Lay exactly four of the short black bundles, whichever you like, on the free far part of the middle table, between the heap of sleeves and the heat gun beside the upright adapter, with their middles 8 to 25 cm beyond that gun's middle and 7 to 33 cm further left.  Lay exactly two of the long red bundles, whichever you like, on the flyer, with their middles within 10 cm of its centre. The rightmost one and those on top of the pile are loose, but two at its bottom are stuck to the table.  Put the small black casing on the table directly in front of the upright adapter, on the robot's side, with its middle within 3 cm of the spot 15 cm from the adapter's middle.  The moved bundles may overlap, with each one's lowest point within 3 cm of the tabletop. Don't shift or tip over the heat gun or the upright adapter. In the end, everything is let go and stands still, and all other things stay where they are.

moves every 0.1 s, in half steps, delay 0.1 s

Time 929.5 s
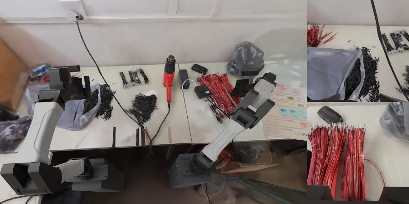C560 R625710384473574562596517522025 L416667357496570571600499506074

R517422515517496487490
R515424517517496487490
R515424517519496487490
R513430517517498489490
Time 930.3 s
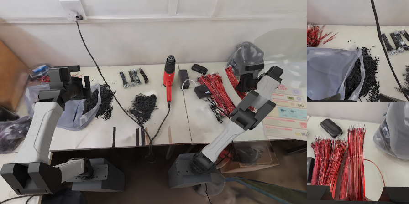C560 R627698387478570567597507524025 L416667357496570571600499506074

R498516498
R498516496
R498516496
R500516496
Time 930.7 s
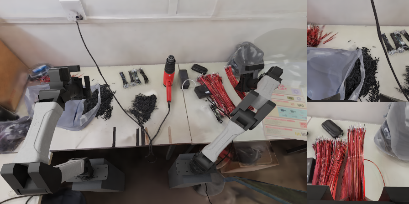C560 R627698387477570568597507525025 L416667357496570571600499506074

R498516496
R498516496
R498516496
R498516494
R498514496
R498512496
R498510498
R498510498
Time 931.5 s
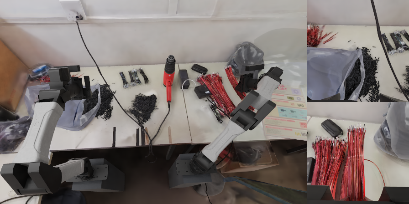C560 R627699387477570568597508525025 L416667357496570571600499506074

R498508500
hold
hold
hold
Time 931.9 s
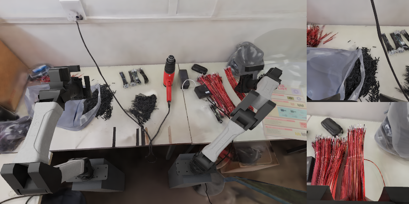C560 R627700387477570567597509524025 L416667357496570571600499506074

hold
R519498489500508498490
R536498476500516498490
R557498460500526496490
R570490448500532496490
R576478447500536494490
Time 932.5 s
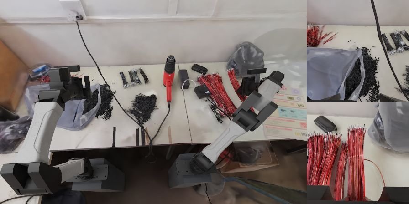C560 R632704383481570569598509518025 L416667357496570571600499506074

R575464451503536490490
R575456455505536488490
R573452455505536488490
R577450455505538488490
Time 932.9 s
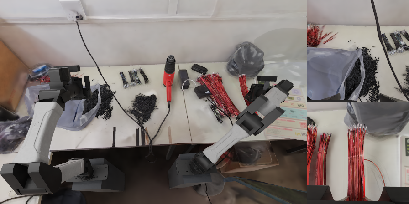C560 R644707375494571571600508500025 L416667357496570571600499506074

R579450457505540490490
R581450457503540490490
R581452461503540490490
R586454466505542488490
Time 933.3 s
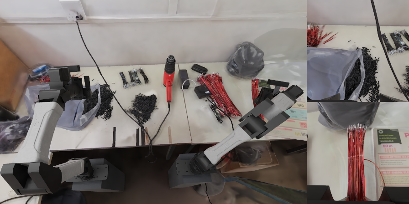C560 R656706368509570571598506482025 L416667357496570571600499506074

R592454470505542488490
R594458472505544490490
R600464475505544490490
R604474479503544492490
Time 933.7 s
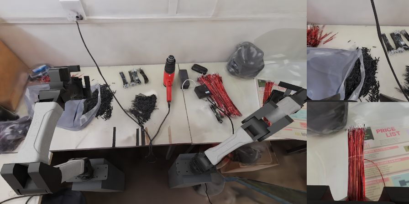C560 R668703363525568569593503463025 L416667357496570571600499506074

R602480479502546494490
R602480479502546494490
R600476479502546494490
R602476479505546492490
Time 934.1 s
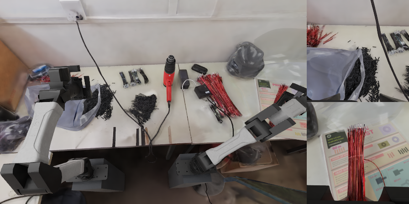C560 R682705360539568562584502445025 L416667357496570571600499506074

R600480479505546492490
R571482483502536494490
R557496488500528496490
R547506491500522496490
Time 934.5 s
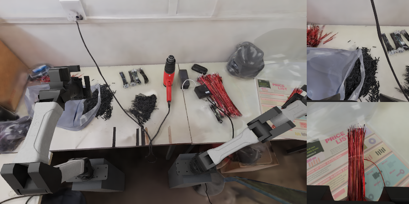C560 R694706357551567555572502431025 L416667357496570571600499506074

R548508495502518494490
R536498494502514494490
R532494496503512492490
R530486500503510490490
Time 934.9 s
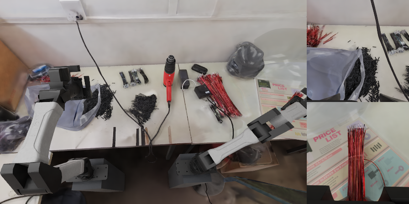C560 R697712357552568551568503427025 L416667357496570571600499506074

R528486502503508490490
R524494502501506492490
R522498501501506492490
R522498503503504492490
